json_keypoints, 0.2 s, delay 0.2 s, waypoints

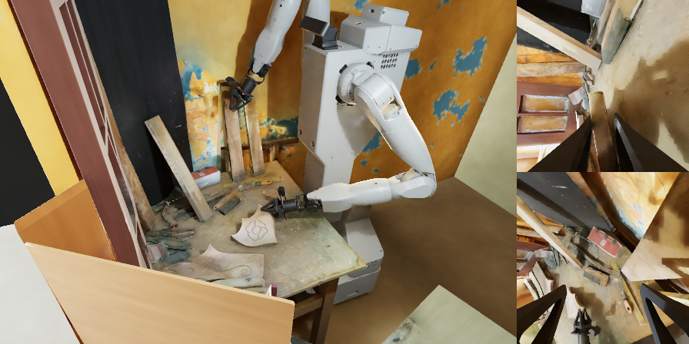R 402 -224 412, 59 -1 -80, -55 -74 -40, 90. L 387 132 68, 91 -33 -24, -29 -12 -95, 26. Camera 763 1096 981, -28 -78 -56, -94 34 0
{"right": {"points": [330.9, -223.0, 508.2, 432.1, -183.3, 433.5, 372.3, -264.0, 389.9]}, "left": {"points": [277.7, 172.0, 96.7, 380.5, 129.3, 46.1, 393.9, 134.9, 89.7]}}

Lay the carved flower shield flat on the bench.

{"left": {"points": [279.9, 170.2, 98.1, 377.9, 128.9, 37.8, 394.8, 131.6, 81.9]}}
